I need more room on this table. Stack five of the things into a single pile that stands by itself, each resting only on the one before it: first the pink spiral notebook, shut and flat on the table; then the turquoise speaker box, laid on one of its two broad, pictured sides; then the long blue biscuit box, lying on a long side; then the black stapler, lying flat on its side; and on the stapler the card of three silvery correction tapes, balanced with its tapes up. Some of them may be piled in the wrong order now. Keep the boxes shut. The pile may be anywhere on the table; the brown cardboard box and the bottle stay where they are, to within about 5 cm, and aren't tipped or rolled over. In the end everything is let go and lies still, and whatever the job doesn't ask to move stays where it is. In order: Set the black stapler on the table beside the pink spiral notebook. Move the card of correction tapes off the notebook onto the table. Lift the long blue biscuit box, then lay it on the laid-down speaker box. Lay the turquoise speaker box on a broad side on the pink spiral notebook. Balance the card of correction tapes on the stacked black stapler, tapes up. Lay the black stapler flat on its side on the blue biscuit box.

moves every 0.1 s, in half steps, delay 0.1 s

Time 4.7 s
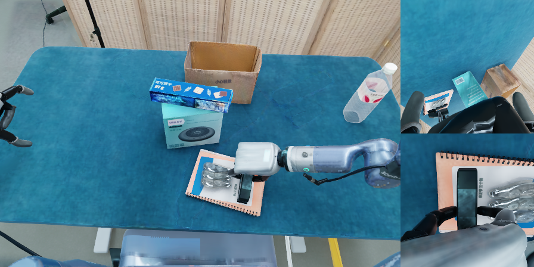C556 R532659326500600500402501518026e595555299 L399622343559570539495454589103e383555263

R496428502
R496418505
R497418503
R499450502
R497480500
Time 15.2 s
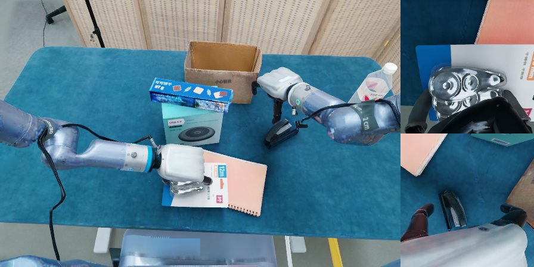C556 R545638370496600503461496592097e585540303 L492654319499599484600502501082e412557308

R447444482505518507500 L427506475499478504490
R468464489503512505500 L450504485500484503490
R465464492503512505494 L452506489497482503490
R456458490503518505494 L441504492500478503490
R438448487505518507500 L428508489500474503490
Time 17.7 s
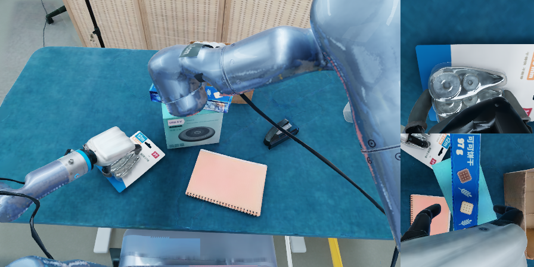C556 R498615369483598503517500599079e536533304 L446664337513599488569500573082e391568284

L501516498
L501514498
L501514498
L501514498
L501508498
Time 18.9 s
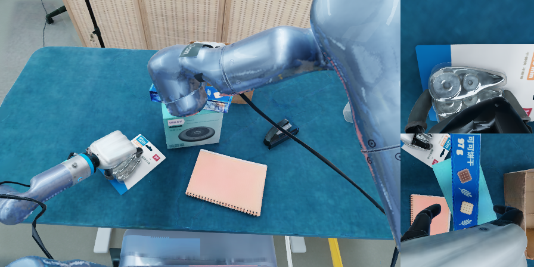C556 R497615369483598504517499599079e536533304 L447668337512599488569500573082e391572284

R494556498 L499488502500500500521
R497542500 L497476503500500500506
R499528502 L494458508
R500524500 L491452508
R502514501 L492466506
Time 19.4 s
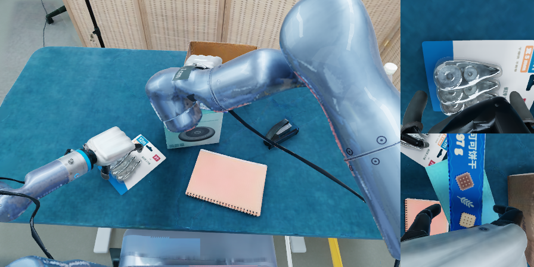C556 R495624369483598503517500599079e532540306 L446662337513598488569500573097e390567284

R502508501498502499460 L495488503
R502504501500502500460
R501504498499500502460
R501502498500498500464
R502502501500500500464
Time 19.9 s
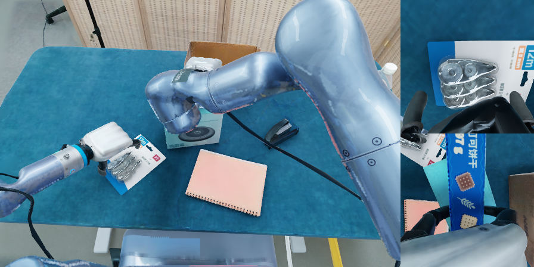C556 R495626369483598503517500599040e532541306 L446659337513598488569500573097e390564284

R500502500500500500464
hold
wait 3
R501488498
R501476498
R500468503
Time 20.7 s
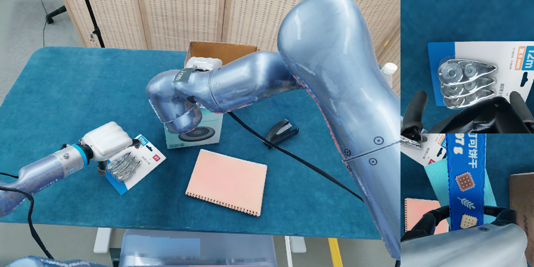C556 R496625368483599503517500599040e532540306 L445659338513599488569500573097e390564284

R497470503
R494474500
R496478499
R496480499
R497480500
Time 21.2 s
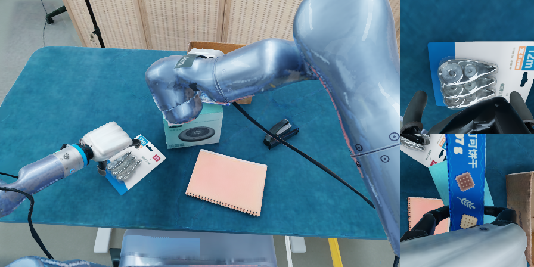C556 R496619369483599503517500598040e534537305 L445659338513599488569500573097e390564284

R496480502
R496482502
R496488499
R496492499
R496496499
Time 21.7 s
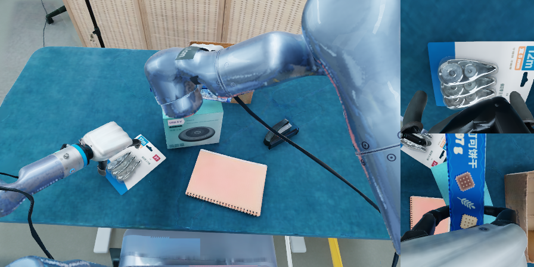C556 R496617369483599503517500598040e535535305 L445659338513599488569500573097e390564284

R494496500
R496496502
R497496500
hold
hold
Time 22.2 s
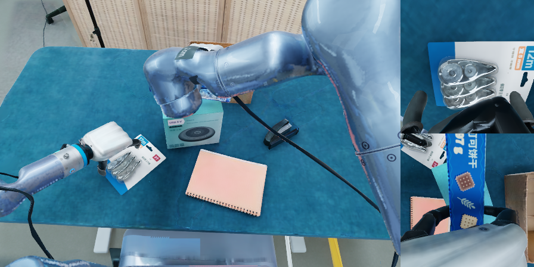C556 R496616369483598503517500599040e536534305 L445659338513599488569500573097e390563284

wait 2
R520492498500490500490 L506476518503492500500
R539484497500480500490 L509452536504484501500
R557482498498478499490 L512440544506480500500
R538492498498486499490 L508466525501486498500
R541498495497482500490 L511468527504482498500
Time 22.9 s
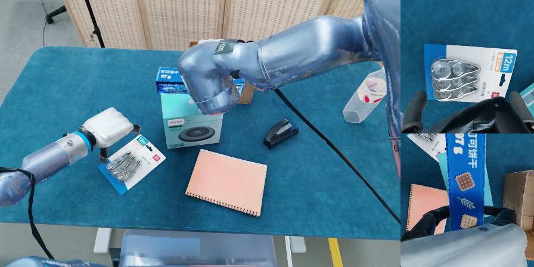C556 R502613368483599501505500600040e547529305 L447651344512599493561498579097e391560286

R552502491496474502490 L513458540509476502500
R559500495499478502490 L519458539507476498500
R560504490497474500490 L522462536507474498500
R565508484496466502490 L525458542511468499500
R556506492496480502490 L524470528508478496500
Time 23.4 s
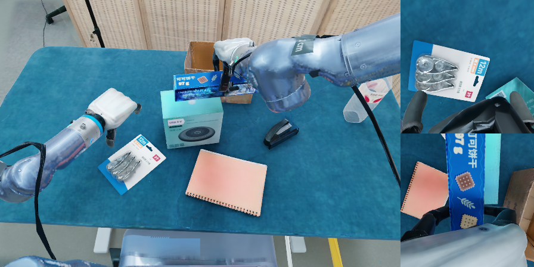C556 R513612366482598495482502598040e567525302 L450641354511599503544493589097e396561292

R556508487496478502490 L526472525507478498500
R556508479496468502490 L531464534510470501500
R556508487497480500490 L532470524507478498500
R544508485499480502490 L533474517504480498500
R544508479497472503490 L542464522506474502500
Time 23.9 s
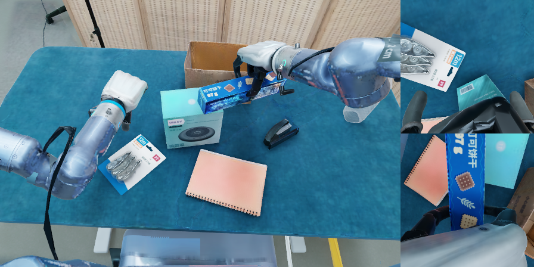C556 R526614363483598489461503592040e587526293 L456633361510599512525486596097e408569303

R553508484499478502490 L550464521506476500500
R547506484499480502490 L551472514500478500500
R542508478499476502490 L558474512497480503500
R549510479502476501490 L572470511499480502500
R530506486500486503490 L546482504499488502500
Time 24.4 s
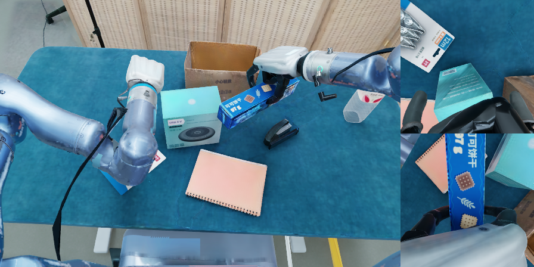C556 R538615358485598486441503581040e602533284 L469625366505599516505484599098e429574313

R527506483499486502490 L548490499499490502500
R532506477502478501490 L557490498496484505500
R543512473500476503490 L579488496497484503500
R525508482497486503490 L549494494499490502500
R525508479499486502490 L546514492499490502500
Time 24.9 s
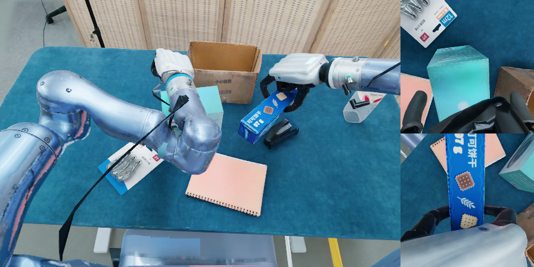C556 R546617354487598484428502570040e611543277 L483621367501599515493485599098e452575315

R534508471502476501490 L550528493500482503500
R543512468500478503490 L564534489500486503500
R545512462500474503490 L539520491500494503500
R549514455502468501490 L514506493
R538510464502478501490
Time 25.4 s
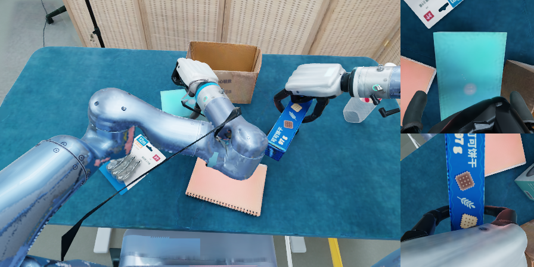C556 R556619346491598484415501552040e615550273 L494626366497599516483484597098e468577310

R536510463499480502490 Le505484504
R543512455499476502490 Le505482504
R547516456499476502490
R541510464499484502490
R533506473499492502490
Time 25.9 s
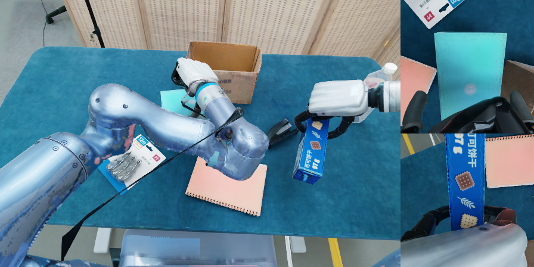C556 R567622337495599484406501534040e616556272 L494626365497599516483484597098e469576311

R526506478499494502490
R523506482
R517504486499498502490
R515504489 Le506482502
R512504489499498502490 Le506482502
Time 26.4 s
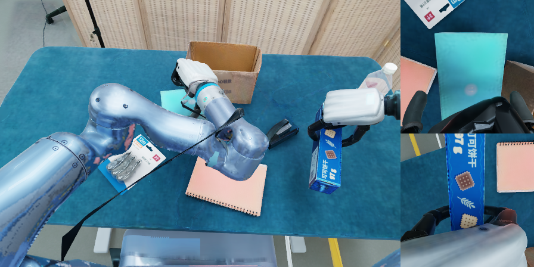C556 R573623333496599484405501530040e616557272 L493626365498599516483484597098e469575311

R512504489499496502490
R512504489
R509504489
R505502491
R502502494
